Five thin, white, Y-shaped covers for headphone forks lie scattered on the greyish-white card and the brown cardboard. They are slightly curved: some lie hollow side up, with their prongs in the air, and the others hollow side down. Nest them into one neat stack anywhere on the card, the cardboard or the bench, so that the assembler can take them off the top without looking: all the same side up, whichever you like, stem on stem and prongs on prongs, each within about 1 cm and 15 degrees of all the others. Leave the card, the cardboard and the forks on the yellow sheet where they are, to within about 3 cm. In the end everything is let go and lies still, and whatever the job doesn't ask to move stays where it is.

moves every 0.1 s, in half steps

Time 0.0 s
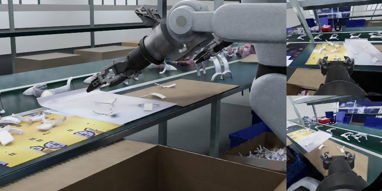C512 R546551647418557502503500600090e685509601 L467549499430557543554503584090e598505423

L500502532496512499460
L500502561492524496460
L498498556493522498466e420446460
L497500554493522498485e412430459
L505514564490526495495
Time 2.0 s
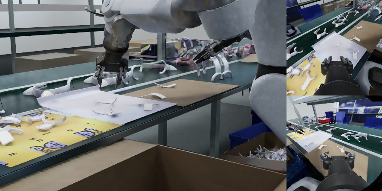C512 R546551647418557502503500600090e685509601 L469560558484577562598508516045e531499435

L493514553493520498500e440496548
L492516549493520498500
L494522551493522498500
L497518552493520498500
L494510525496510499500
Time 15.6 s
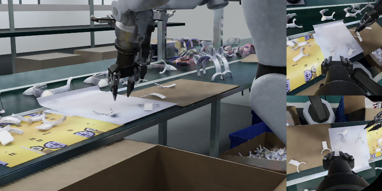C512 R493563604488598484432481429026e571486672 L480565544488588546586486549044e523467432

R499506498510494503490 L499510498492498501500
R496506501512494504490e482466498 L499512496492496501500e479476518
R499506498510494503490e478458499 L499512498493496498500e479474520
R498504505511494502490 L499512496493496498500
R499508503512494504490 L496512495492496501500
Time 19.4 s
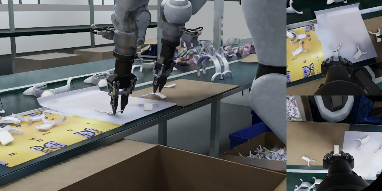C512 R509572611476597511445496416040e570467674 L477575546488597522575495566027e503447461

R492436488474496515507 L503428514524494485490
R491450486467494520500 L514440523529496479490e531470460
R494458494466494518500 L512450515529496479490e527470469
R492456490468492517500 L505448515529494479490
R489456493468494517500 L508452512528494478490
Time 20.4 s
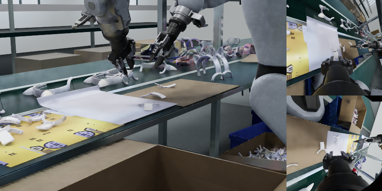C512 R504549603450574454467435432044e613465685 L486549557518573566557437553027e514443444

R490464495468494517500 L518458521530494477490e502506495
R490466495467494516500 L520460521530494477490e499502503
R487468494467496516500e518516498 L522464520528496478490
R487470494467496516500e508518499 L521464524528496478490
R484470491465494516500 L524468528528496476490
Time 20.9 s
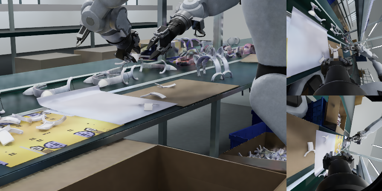C512 R500536599443543429486411457044e619468684 L493536564529543585537413531027e514447443

R482472491468494517500 L527466529528494476490
R485478488471494514500 L526476527526494478490
R488486489476496510500 L526482525524496483490e483514519
R489490491480496509500 L522488522518498485490e482508521
R492498496489498506500 L514496510507500491490
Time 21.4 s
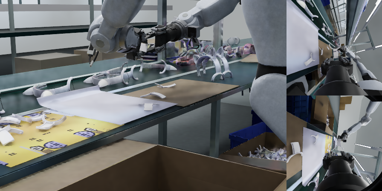C512 R497530596443519420499402478044e613471684 L499530571531520593522403514027e511451446

R492502496492498503500 L509502507506500494490
R493498492489498506500 L510496511510498492490
R493500492489498506500 L513498512508498493490
R494504494492498503500 L510498509506500494490e489502517
R494502494492498503500 L510496511509500495490e488500519
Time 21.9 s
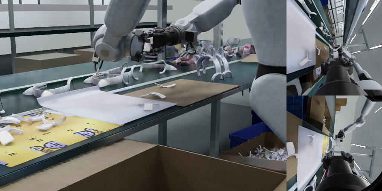C512 R495529594444509417504401487044e609474684 L501529573531511594516401507027e509454448

R494500496493498505500 L509500507507498495490
R494502496495500504500 L508502506504498494490
R494500496494500502500 L509498507504500494490
L506498506
hold
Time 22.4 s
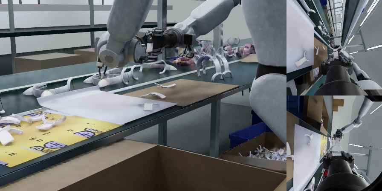C512 R494529592445504417506401492044e606476684 L503530575531507595512401503027e507456450

hold
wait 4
R519502483494498500500
R538502468490498501500
R538504451489496499500
R527500444487496500500
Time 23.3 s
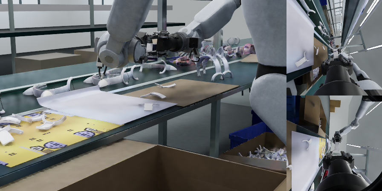C512 R499529586446498416507400499044e606478683 L503529575531507595512401503027e507456450

R507496447487496500500
R495496455487496500500
R488496470494500502500
R488500483e492518496 Le495492510
R492498490e499512498 Le495490510
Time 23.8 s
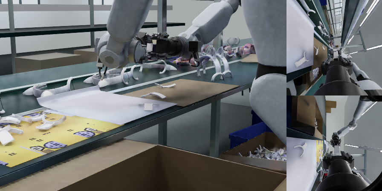C512 R498528577447492416507400505044e600483682 L503529575531506595512401503027e507455451

R495496491
R499498496500498500471
R499498498500500500471
R498498501500500500480
R498498501501500502489
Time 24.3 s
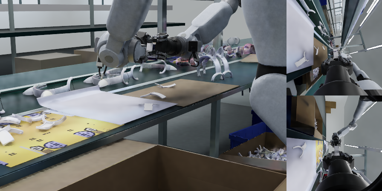C512 R498528576448492415506400505026e600483682 L503529575531507595512401503027e507455451

R498498501501500502489
R498498501500500500489
L500500500500500500514
L500500500500500500514
L500500500500500500511
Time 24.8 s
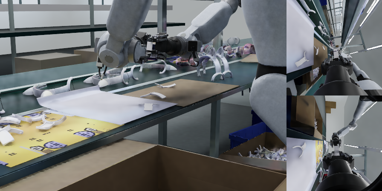C512 R497528576448492415507400505026e600483682 L503530575531507595512401503037e507454451

hold
hold
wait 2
R510504522509500495490 L490498472496504508505
R520506544516502490490 L482496443493508515505
R512500536511502494490 L478496455496504512500
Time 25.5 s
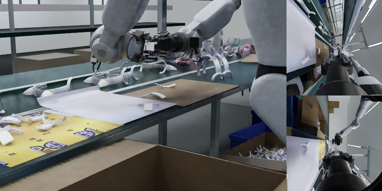C512 R499529582447499415503400499026e605479683 L501529569534511593519402505043e509452449

R502502523515500488490 L488514483493506517500
R493510528526500483490 L497532492488512525500
R487506536530502483490 L494534496485514531500
R489512529530500481490 L494536496485514531500
R490516527530500481490 L497536497485516529500
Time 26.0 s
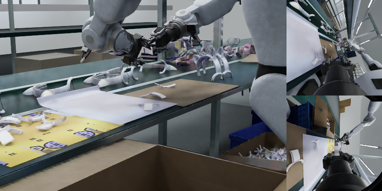C512 R498533589449526418487403478026e610472684 L500536566538528588540409512044e508448450

R490518527530502481490 L499536496485516529500
R491522524530500481490 L497534497487514530500
R493524522530500483490e485498501 L499536498487514530500
R489524518530500483490e477502500 L504536499485516529500
R493526515530500481490 L504534499485516529500
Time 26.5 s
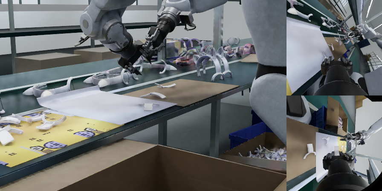C512 R496541596457559432468420450026e606470684 L499547565538553576567428517044e506442456

R491528516530500481490 L504534499486516528500e497490510
R491528518530500481490 L506534498486516528500e497492510
R491530518530502481490 L504532501486516528500
R491532518530502481490 L504532501486516528500
R493534517529500479490 L504534499486516528500
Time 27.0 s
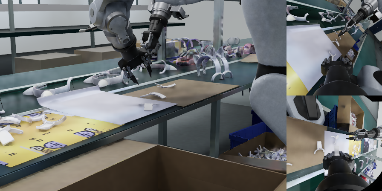C512 R495550601470582452455443431026e593468683 L498557565530572563586451514044e505438460

R493534517529500479490 L506536498485516529500
R493532515528502482490e434506481 L506532500486514526500e493494517
R494528513524502485490e445508481 L508526499490514520500e495500510
R496522506517500488490 L509522501493510515500
R497512503509500495490 L508516499494506508500
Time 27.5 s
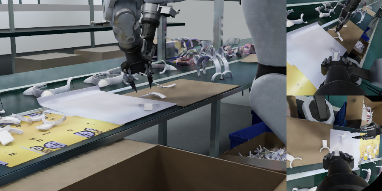C512 R494556604482594471448465422026e578467678 L497563564521583552595471508044e504436465

R496510508509502495490 L510512499496506508500
R499514509510500492490 L504514499495506510500
R497512503511500494490 L508512499494506508500
R498514507511502494490 L506512498494506508500
R499512504510500492490 L504512499494506508500
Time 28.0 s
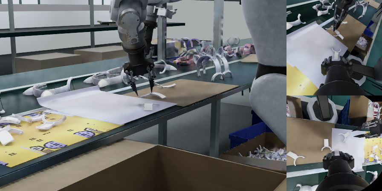C512 R493559606487597479446475419026e572467676 L497566564516586548598479505044e503435468

R498512507510500492490 L504512499494504508500
R498508505507500495490 L504508499498504505500
R499504503 L506504498
L503502497
L503502497
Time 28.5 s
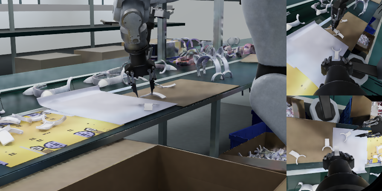C512 R493560606490598483446480418026e569467674 L498568564514588546598483503044e502435469

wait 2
R529510509505502496490 L508504512496502506500
R557516518513502494490 L515506526494506513500
R549512513509498495490 L520502527496506508500
R543518508508498493490 L517516518494506506500
R553532518514500491490 L510528516491506511500
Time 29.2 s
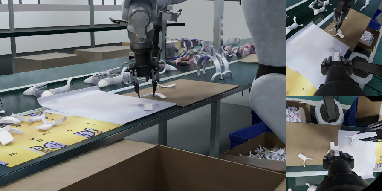C512 R503564610495600492444490418026e571466675 L499570569507591541600492500044e500435476

R542526511510500492490e497486499 L513522514496506508500e489514523
R527534503508498493490e480486490 L511520507496506508500e491514518
R515540506513498494490 L502526506492506513500
R512538504509500495490 L507524508494506508500
R504528501 L508520506
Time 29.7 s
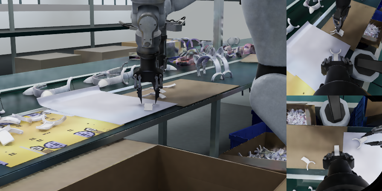C512 R509573612500600500444500417026e566465673 L501575571502593537600500496044e498437483

R500516500e489490493 L501516502
R501510497e487482494 L499510503
R499502503502500499514 L498506501500500500471
R501502502500500500509 L498502501500500500471
R500502500500500500505 L500502500500500500480
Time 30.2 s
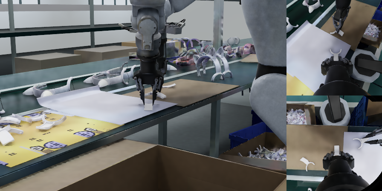C512 R509574611501600500444501417035e565464672 L501577571502593537600500496026e498438484

L500502500500500500489
L500502500500500500489
L500502500500500500489
R499470504501494502511 L501470504500490500490
R501440510501486504511 L501438510500480500490
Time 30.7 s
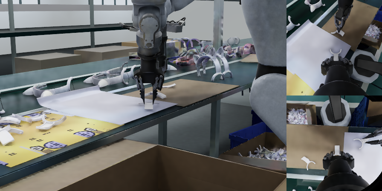C512 R510571612500600501447501415040e567462673 L501574571500593536600499501026e498438483

R499448534501478508507 L505440526501472502490
R504474556501474510500 L507464533501466502490
R511492568501474510500 L518480534501466497490
R510494566501474510500 L519484536501464497490
R510500566501474510500 L518484538500464500490
